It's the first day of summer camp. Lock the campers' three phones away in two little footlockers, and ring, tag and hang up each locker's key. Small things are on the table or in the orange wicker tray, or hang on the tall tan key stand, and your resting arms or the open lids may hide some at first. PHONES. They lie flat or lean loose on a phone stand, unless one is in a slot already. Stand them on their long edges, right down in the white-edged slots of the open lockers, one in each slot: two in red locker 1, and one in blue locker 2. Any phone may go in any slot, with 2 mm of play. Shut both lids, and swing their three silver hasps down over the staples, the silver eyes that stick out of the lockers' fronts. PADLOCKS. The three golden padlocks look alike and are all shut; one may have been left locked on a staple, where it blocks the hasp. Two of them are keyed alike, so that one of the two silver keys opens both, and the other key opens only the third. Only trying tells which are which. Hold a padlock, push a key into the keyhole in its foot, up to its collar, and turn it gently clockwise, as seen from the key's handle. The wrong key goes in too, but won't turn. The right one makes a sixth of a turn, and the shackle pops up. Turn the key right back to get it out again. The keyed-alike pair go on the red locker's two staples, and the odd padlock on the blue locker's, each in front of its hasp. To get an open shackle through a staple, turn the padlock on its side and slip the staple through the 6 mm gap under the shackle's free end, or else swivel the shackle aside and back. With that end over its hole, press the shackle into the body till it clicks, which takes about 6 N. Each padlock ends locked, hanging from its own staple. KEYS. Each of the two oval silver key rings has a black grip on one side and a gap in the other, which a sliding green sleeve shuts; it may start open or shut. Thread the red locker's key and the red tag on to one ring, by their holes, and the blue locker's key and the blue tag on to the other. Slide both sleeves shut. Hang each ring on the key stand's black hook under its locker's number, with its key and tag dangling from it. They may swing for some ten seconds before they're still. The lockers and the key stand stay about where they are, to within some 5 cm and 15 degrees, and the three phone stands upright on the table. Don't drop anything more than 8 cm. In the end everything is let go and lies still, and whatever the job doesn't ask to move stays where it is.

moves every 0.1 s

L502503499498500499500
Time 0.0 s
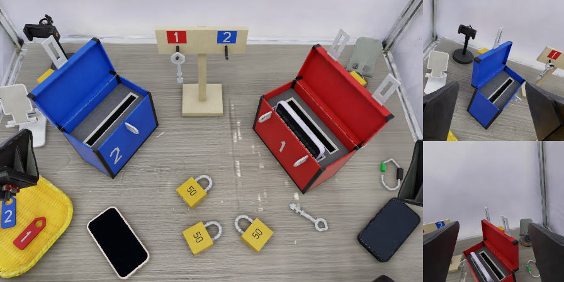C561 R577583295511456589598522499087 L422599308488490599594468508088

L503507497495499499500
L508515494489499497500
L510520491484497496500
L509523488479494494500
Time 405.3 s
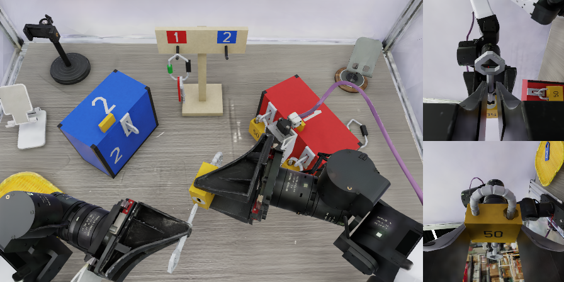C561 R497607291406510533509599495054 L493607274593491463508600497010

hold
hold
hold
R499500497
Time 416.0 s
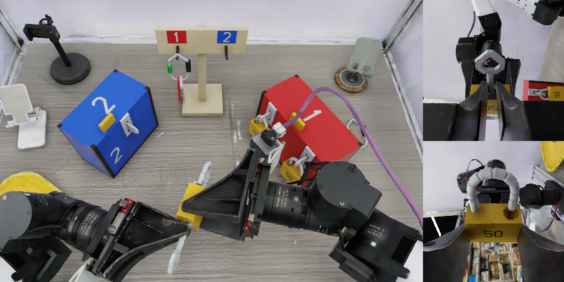C561 R493607282403509524509600497054 L493606274592491463508600497010

L498504499
L497504499
L497504499
L498504499
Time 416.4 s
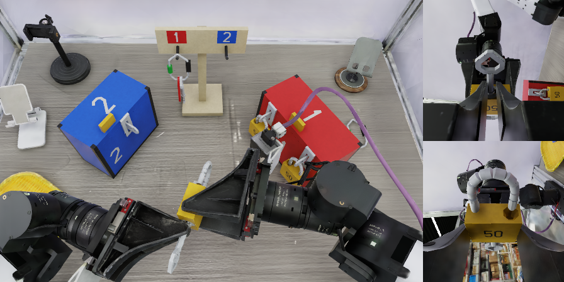C561 R493607283403509524509600497054 L493606274592491462508600497010

L498504499
L499505499
L499504499
L499504499
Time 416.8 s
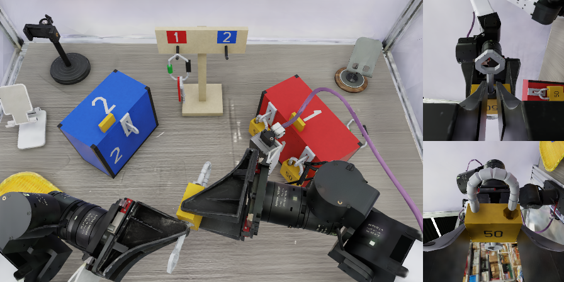C561 R493607283403510524510599496054 L493607274592491463508600497010

L500503499
R500498499 L500502499
R500497499 L500502500
R500497500
R500497500
R500497500
R500497500
R500497500
R500497500
R500497500
R500497500
R500498500
R500498500
R500498499
R500498499
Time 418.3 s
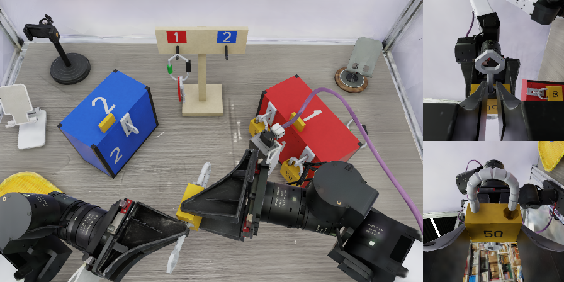C561 R493608283404511524510599496054 L492607274592491463508600496010

R501498501 L499501498
R501498502 L499501496
R502498504 L499501495
R503498506 L498501493
R503498508 L498501493
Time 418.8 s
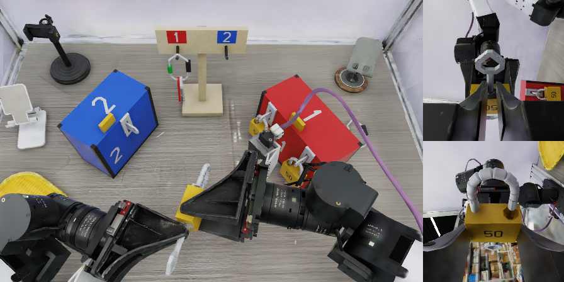C561 R493608282403511523510599496054 L492607273592491463507600495010

R503497508 L498501492
R504496511 L498500492
R505495513 L497499491
R506494515502502502490 L497498490
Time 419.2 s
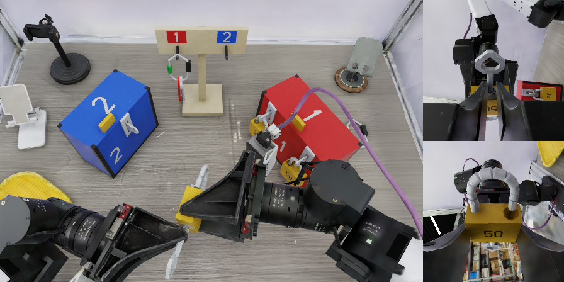C561 R493609282403512521511599495054 L492608272593492464506600492010

R500500500500500500490 L500500500500500500491
R500500500 L500500500
hold
R502500503 L499498499
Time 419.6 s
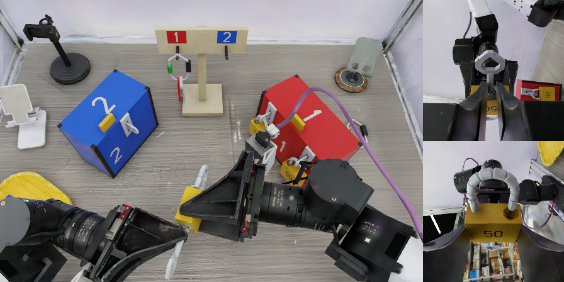C561 R493609282403512520511599495053 L492608272593491465506599492010

R502500503 L499498498
R502500502 L499498498
R502500502 L500498497503500497491
R501500502 L501499497504498495491
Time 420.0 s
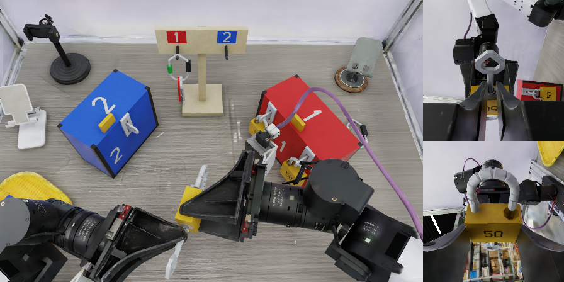C561 R493609282403512520511599495053 L492608272593491465506599492010

R501500502 L501499498504498495491
R502500502 L501498498503498496491
R502499503 L501497499502499497491
R501499502 L501497499
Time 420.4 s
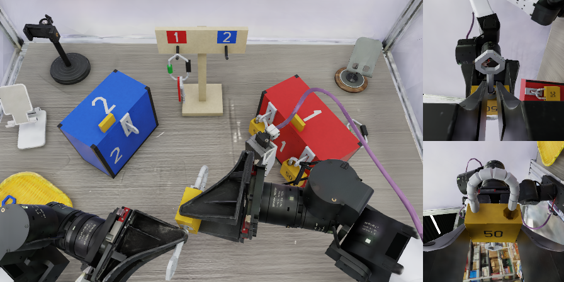C561 R493609282403512520511599495053 L492608272593489465509599495010

hold
L501498499
L501498499
hold
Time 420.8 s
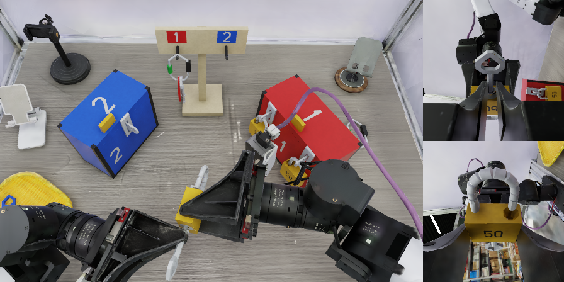C561 R493609282403512521511599495053 L492608272593489466511599496010

hold
R501501502 L500500499
R501501504 L499500498
R501501505 L499500496
